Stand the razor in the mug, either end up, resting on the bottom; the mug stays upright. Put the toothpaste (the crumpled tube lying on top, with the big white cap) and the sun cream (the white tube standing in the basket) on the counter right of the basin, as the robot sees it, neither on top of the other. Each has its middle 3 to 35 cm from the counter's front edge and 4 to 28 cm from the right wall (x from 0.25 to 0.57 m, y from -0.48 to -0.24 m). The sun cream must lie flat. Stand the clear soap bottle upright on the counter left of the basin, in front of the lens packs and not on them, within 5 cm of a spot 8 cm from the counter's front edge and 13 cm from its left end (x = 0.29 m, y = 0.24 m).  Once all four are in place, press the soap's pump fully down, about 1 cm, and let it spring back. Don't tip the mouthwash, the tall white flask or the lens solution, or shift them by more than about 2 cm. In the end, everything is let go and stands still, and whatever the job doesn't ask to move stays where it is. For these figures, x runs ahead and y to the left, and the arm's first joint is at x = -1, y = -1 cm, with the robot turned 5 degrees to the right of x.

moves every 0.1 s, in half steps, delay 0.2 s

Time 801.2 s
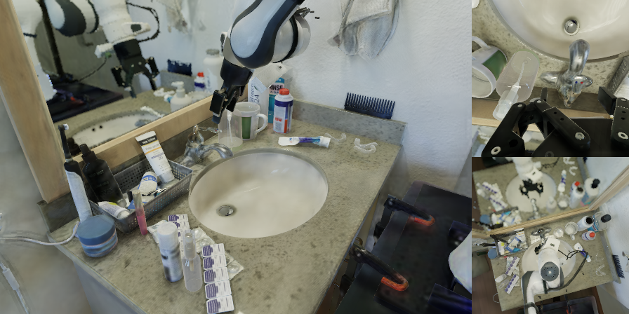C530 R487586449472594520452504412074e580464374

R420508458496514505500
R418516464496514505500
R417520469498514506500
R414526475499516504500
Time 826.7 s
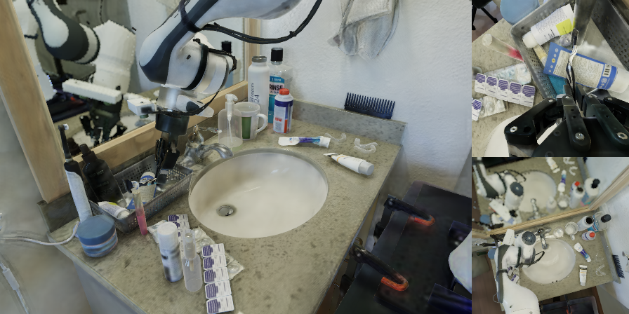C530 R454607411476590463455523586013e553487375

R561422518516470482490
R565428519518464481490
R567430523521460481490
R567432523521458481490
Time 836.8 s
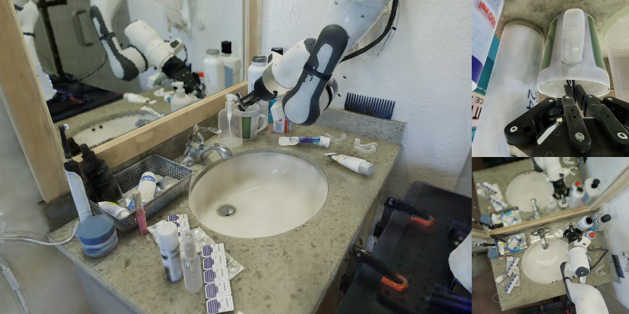C530 R505599502449565556431507428013e580490405

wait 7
R500500500498500499514
R500500500498500499510
R500500500498500499510
hold
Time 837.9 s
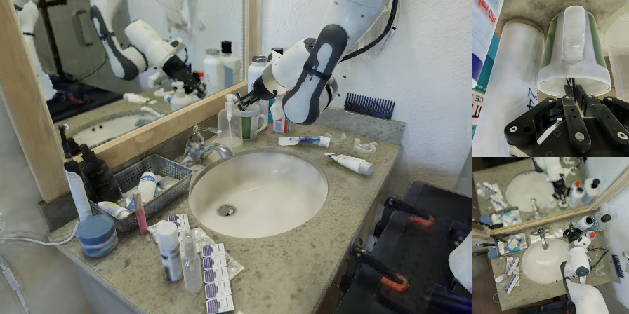C530 R505599502448565556431507428022e580490405

R507478495
R512456492
R516434484495500496500
R520420473492500494500
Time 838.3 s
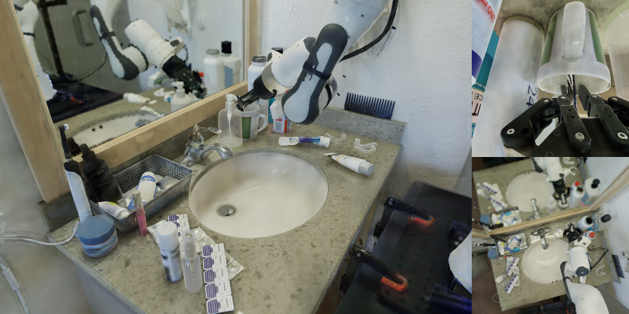C530 R505597503448564556431507428023e581488404

R516418456486500488500
R511420444479500485500
R503426434473500480500
R500430432471498475500
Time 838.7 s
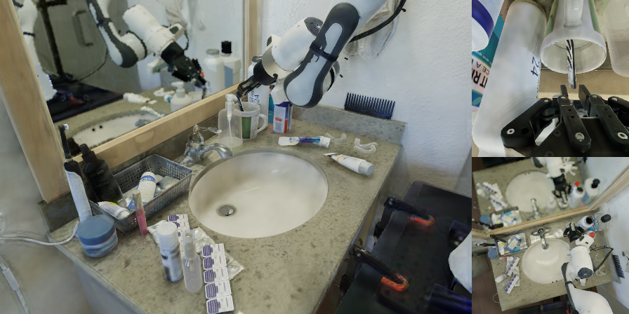C530 R504583500451570552433507426023e590479401

R499432433468498473500
R497436435468496470500
R495446444466492469533e529470472
R492450454466492466533
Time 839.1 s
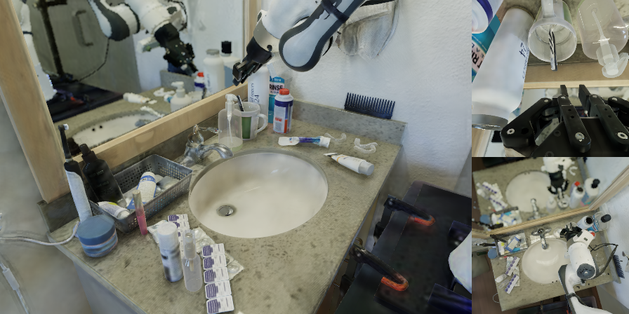C530 R502573492459582541434505425023e600472397

R488472461464490465529
R486492464464490465520
R484512473469492471510
R479526482474494481500
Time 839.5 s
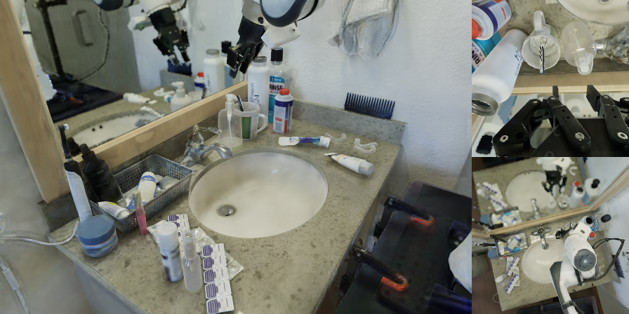C530 R502566484476594524439505421055e601469394

R478536489479496488500
R480538496482496490500
R483530501487498494500
R483526501490498494500
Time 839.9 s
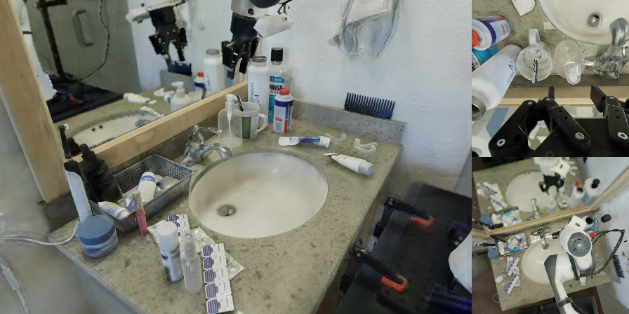C530 R501568480485598514442503419056e598471396

R484524500491500495500
R484524497492500494500
R489520501494500495500
R490516505
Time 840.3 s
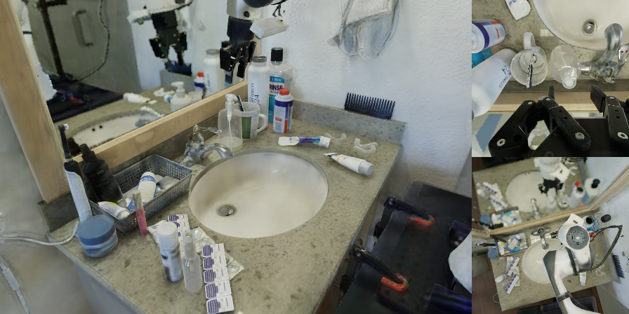C530 R499570479487599509443500418056e597474398

R494514508
R497512510
R497514510
R495514509
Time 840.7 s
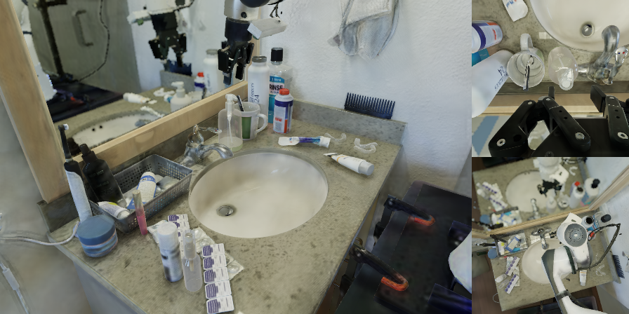C530 R499570478488599508443500418056e596475399

R494512508
R495508503
R497504503
hold
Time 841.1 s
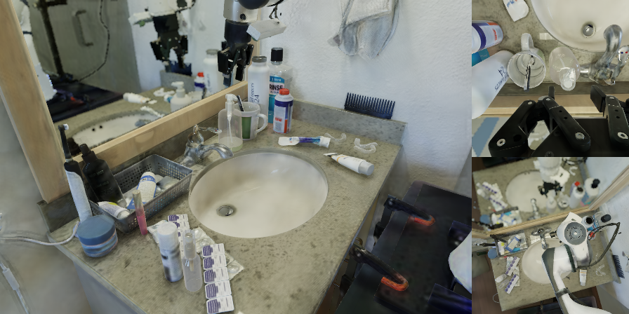C530 R498572479489599508443500418056e595476400

hold
hold
hold
hold
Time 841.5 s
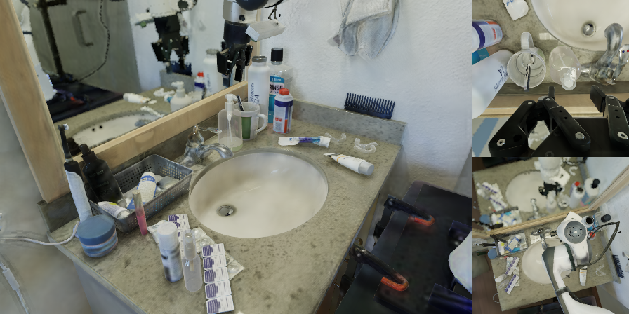C530 R498572479489599508443500418056e594477401

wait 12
R495520503
R489542509
R486562514
R480574517
R476564522
R475556523
R475546526506500502500
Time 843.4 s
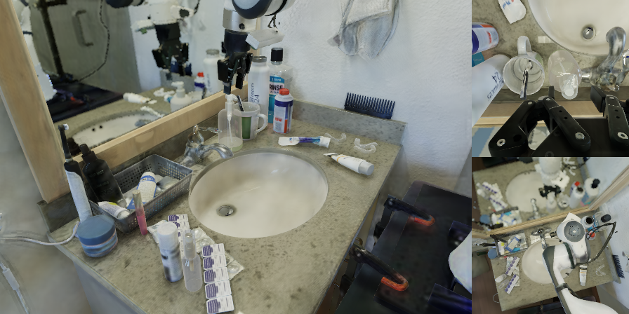C530 R498580479490599505443499418056e593479402

R475540526507502504500
R477534525507502504500
R478528523507502504500
R480526520506504502500
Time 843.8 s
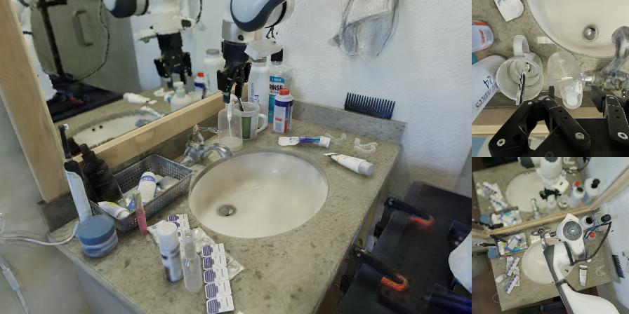C530 R498586479490599505444499417056e592482404

R483524517506504502500
R486524514507504504500
R487526512507504504500
R488522511507504504500
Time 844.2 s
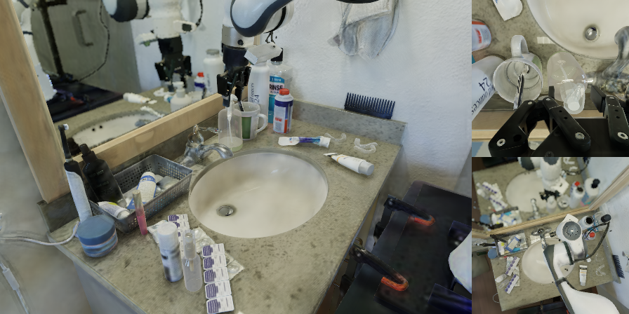C530 R498588479490599505444498417056e592483405

R489518509506504502500
R488514511506504502500
R488512511506504502500
R488512511506504502500
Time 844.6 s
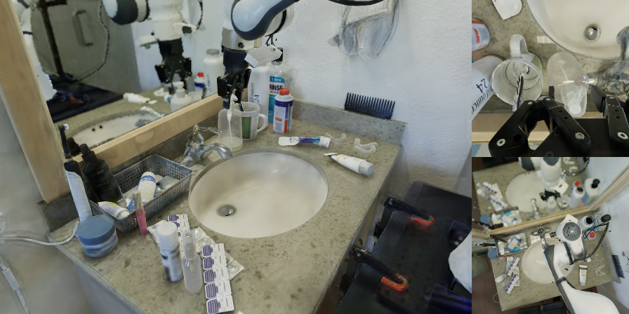C530 R498589479490599505444498417056e591483405

R488512511506504502500
R488512508506504502500
R490508505
R495504503
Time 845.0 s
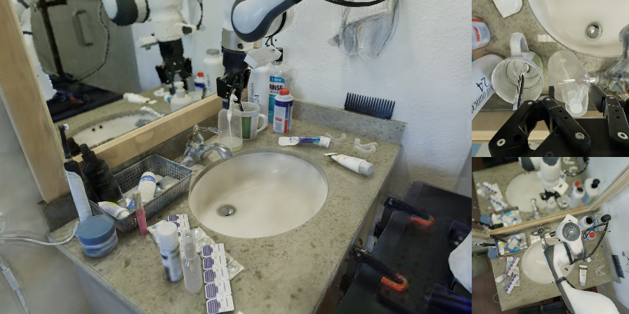C530 R497591480489599507444500417056e591484406

hold
hold
hold
hold
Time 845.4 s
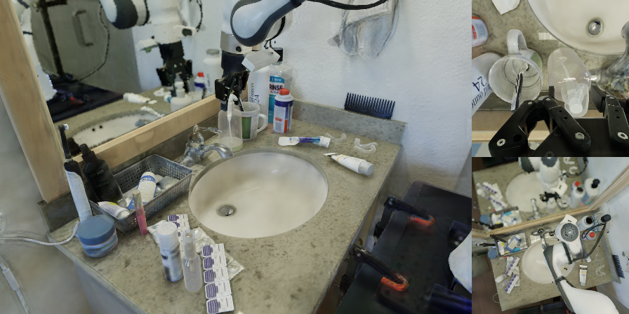C530 R496591480489599508443500418056e591484406

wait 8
R503498500500500500460
R503498500500500500460
R501498498500500500460
R501500498500500500460
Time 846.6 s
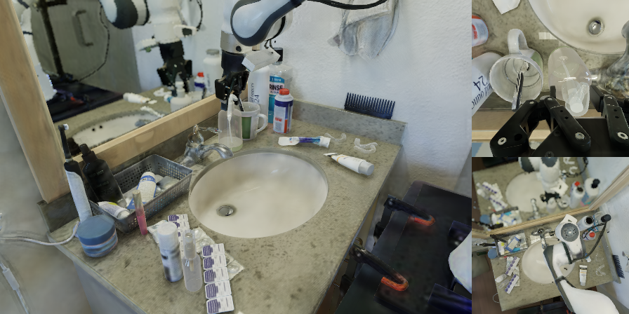C530 R496591481489599508443500418042e591484406

R501500498498500499468
R501500498498500499470
R503476490498500499470
R506452481498498499470
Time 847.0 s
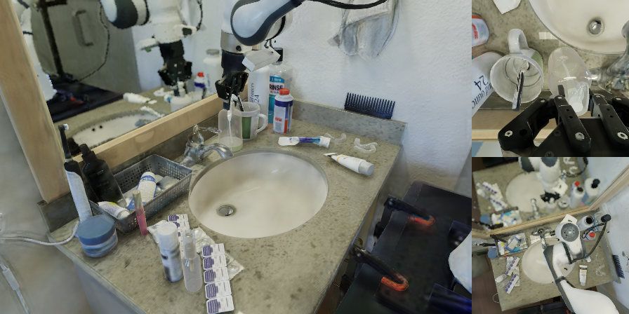C530 R496591481489599508443500418030e591484406

R517436462498496499490
R528428440497492500490
R544434420496490499490
R556442409494486498490
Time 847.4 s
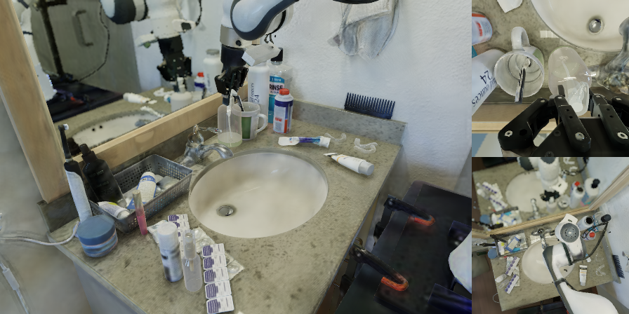C530 R496584480488599510443501418030e593480403

R562450405496484499490
R563454404497482497490
R560458404498482499490
R555458405500482500490
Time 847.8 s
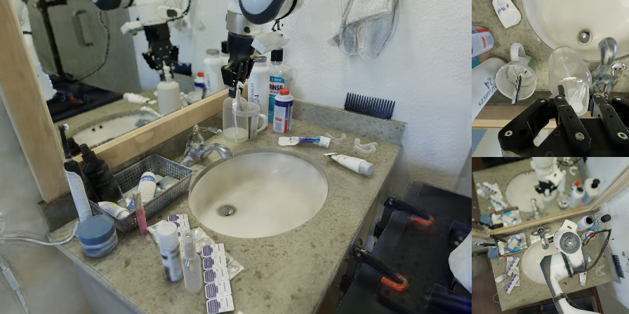C530 R503576467489599507448500415030e599469393

R549462402502482501490
R546464403502482501490
R541468401502480501490
R537472403504480501490
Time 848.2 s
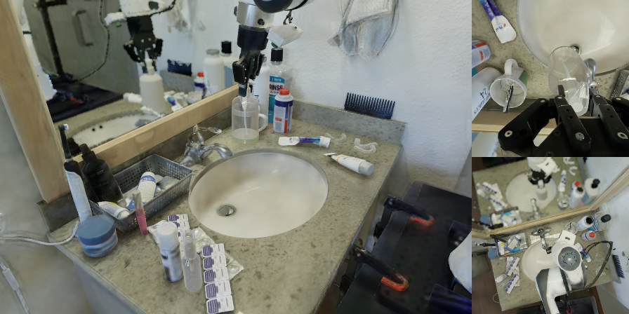C530 R509571454488599504454498411030e602461381

R530476402506480500490
R526482404506480500490
R519486403507480498490
R515490405508480499490
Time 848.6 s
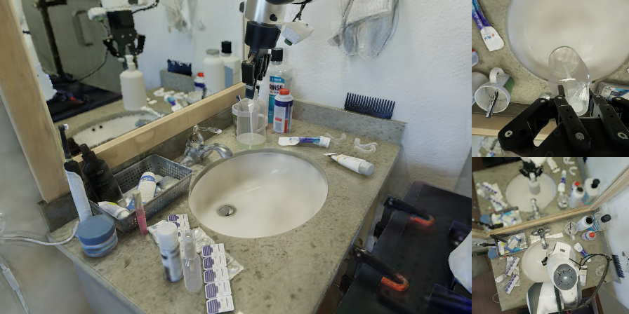C530 R512568441487599502461496408030e601455367

R509494408508480499490
R504498409508480499490e485494382
R497500408510480501490e493498394
R491500409509480502490
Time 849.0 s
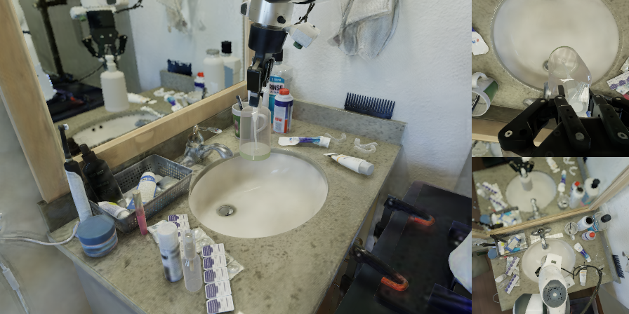C530 R513568426488599501468497405030e598452351

R488500409506480502490
R488500409505480504490
R488502409505480504490
R488504409505478504490
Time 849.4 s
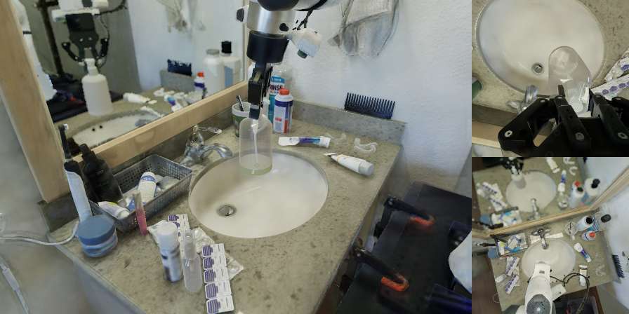C530 R511570410488599501476499403030e598452337

R491504409505480504490
R491504409505480504490
R494506408503482503490
R497508408503482503490
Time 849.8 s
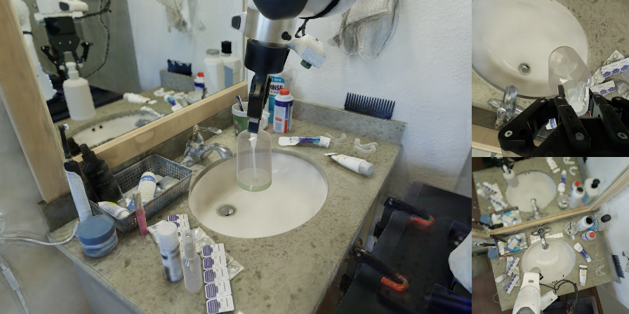C530 R510571397488599501483499401030e600453329

R498510407502482504490
R499510405502484504490
R502512405502484504490
R504512406503486503490
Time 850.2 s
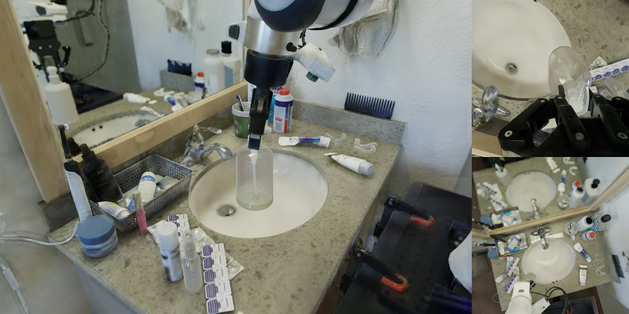C530 R510573382488599500489499401030e604455320

R506514406503486503490
R509516406503488503490e544514454
R510518404503490503490e546514458
R510520404503494503490
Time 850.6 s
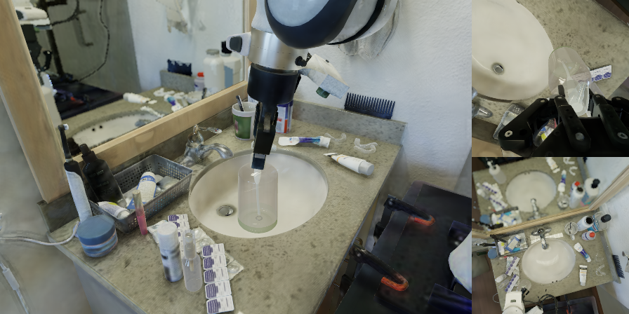C530 R511575370488599499494498400030e609456315

R510520404503496503490
R512520405503496503490
R512520405505496504490
R512522405505496504490
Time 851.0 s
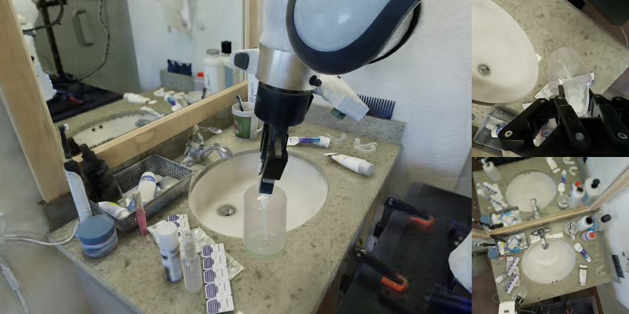C530 R514579354488599499498498400030e616458310

R511524410505496504490
R510524417
R507520433
R504524449
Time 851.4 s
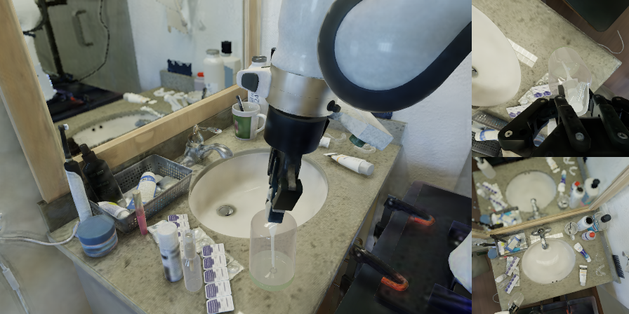C530 R517582342487599500499500400030e621460306

R500528460
R497530469
R496530471499498502490
R495528472
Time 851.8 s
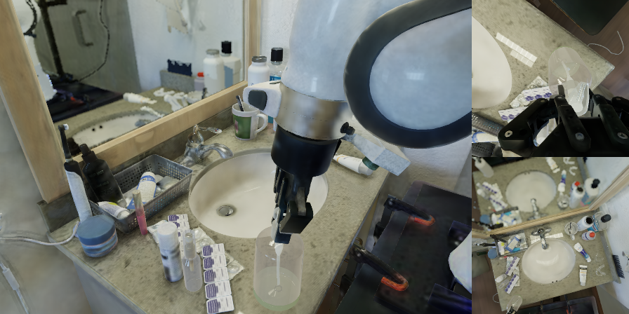C530 R518585338487599502499502400030e623461305

R494522474
R491522477
R491524479
R490528481
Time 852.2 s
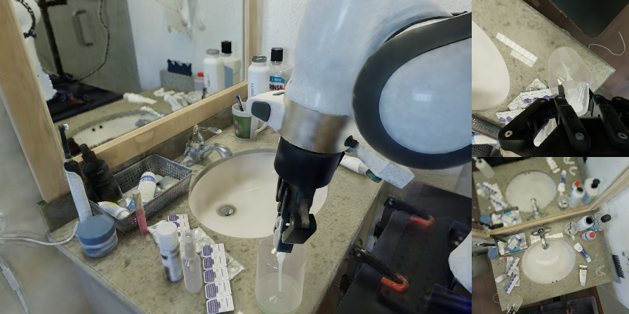C530 R518587337487599502500502400030e622460306

R490526481
R490520481
R490514481
R490510481
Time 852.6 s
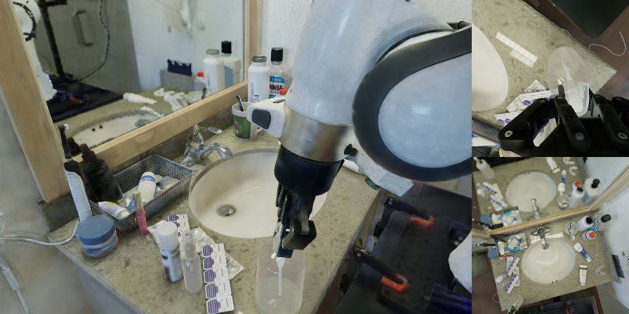C530 R519589337487599502500502400030e620460307

R490508481
R489508482
R490506484
R489502488
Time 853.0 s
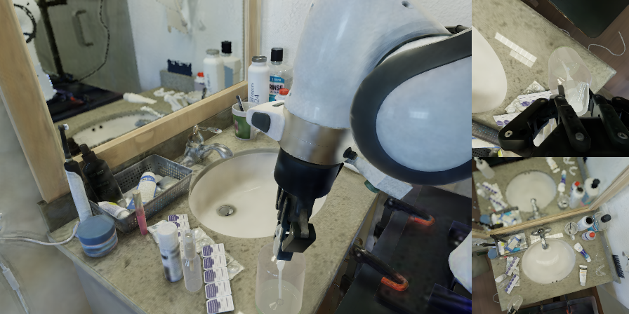C530 R518590336487599502500502400030e619459307

R492502491
R495502493
hold
hold
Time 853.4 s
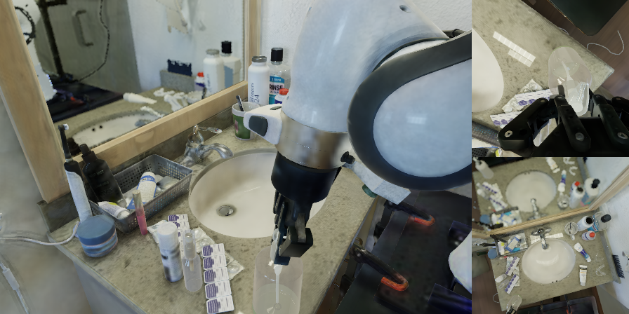C530 R517591335486599501500501400030e618459308

hold
R503502500
R504502501
R504500501
R504500501
R504500501
R504500501
R504500501
R504500501
R504500501
R504500501
R504500501
R504500501
R504500501
R503498500500500500516
R500496500500500500516
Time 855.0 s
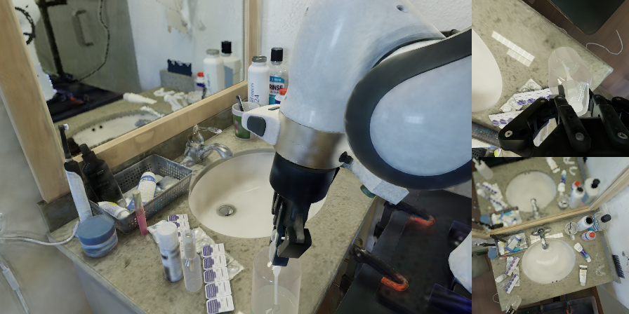C530 R517591334486599500500500400030e617459308

R500496500500500500516
R498494499500500500509
R497470500500500494500
R496444502499500486500
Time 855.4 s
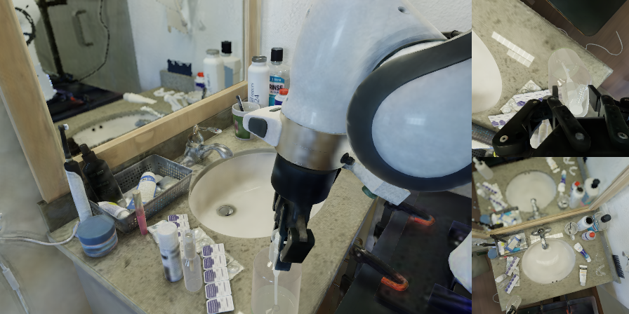C530 R517591334486599500501500400046e618459308

R492422504501500483500
R486410507504500483500
R488420508506504484500
R489434509508506488500
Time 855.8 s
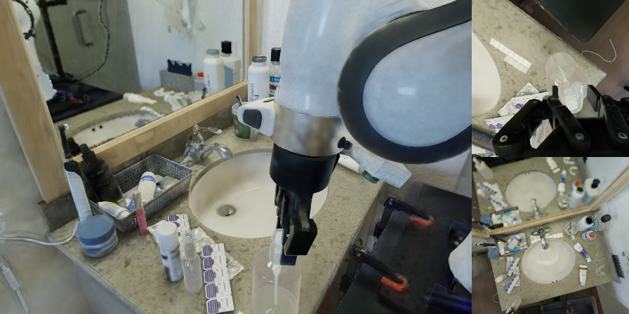C530 R518585333495600497503497400046e620460306

R491456514506506492460
R493470515507506495460
R493480515507508495460
R493484515505508497468
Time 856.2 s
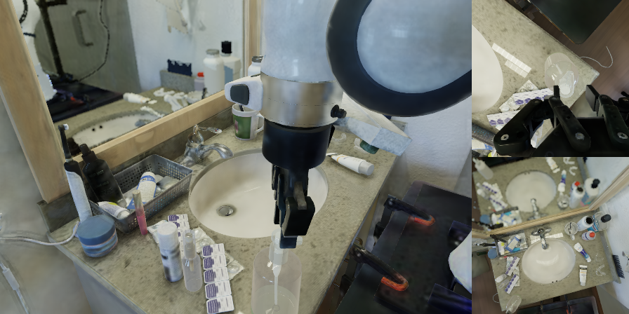C530 R518578333499600497504497400032e622462304

R490484515505508497478
R490484515507506498488
R490486512504506498500
R494490508
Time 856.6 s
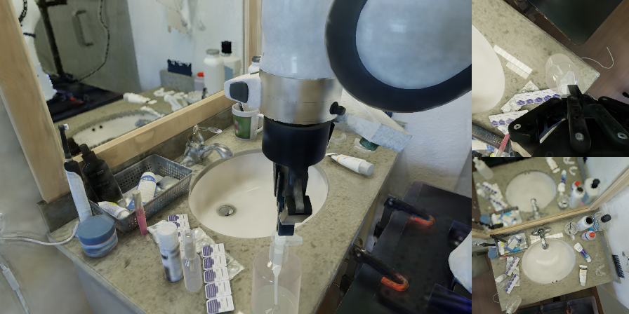C530 R518577334500600499502499400000e622462303

R497496503
hold
hold
hold
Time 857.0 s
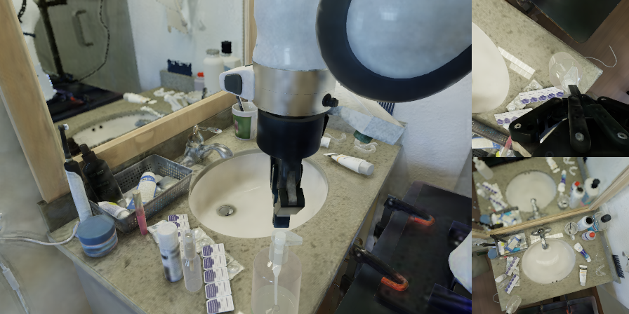C530 R517576335500600499500499400000e621462303

R498516499
R497530497
R497542497
R496548499
R497550500
R500550500
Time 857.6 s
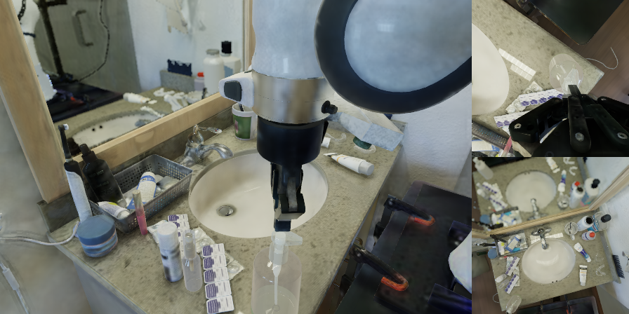C530 R518580335502600501501501400000e620462303

R501540498
R507542498
R511544499
R514548499
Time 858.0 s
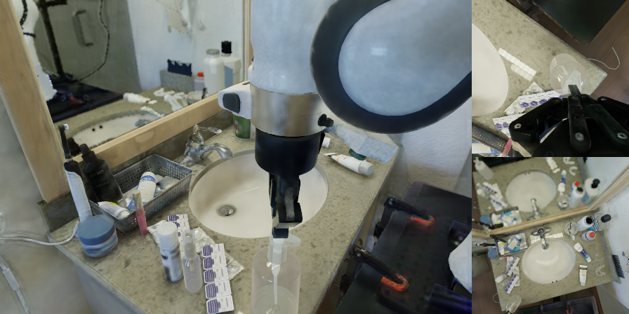C530 R517582335501600501501501400000e618461304

R514546499
R517548499
R518550500
R521552500
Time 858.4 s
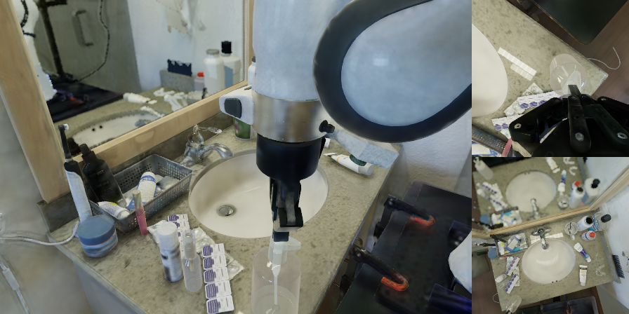C530 R517583335501600501501501400000e617461305

R521552500
R523552498
R524552499
R524552499
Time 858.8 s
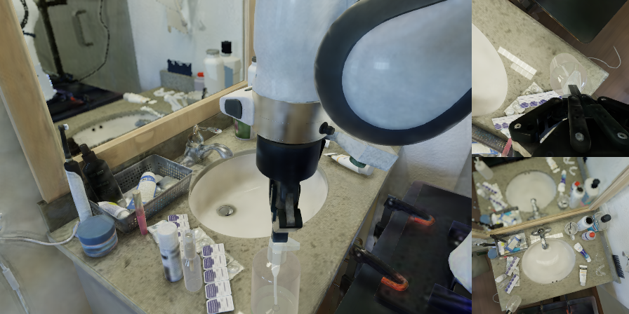C530 R517583335500600501501501400000e617461305

R524552499
R524552499
R524552499
R524552499
R520528498
R517504499
R511478499
R505454497
R504436495497498500540
R501424496500498500540
